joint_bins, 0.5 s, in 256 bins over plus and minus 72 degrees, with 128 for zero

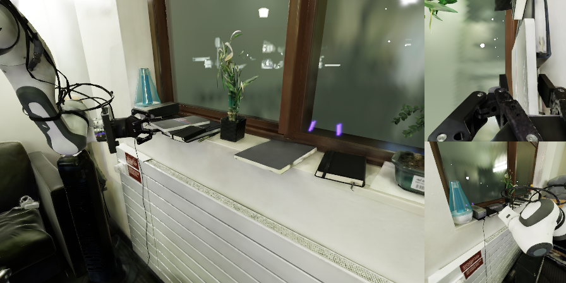R joints 24 31 17 -110 -108 91 51, 668 219 32, 79 -61 3, 3 -2 -100, 40. Camera 191 -484 264, 69 63 -35, 67 -74 -2

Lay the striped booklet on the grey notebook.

129 128 128 128 128 127 128 1
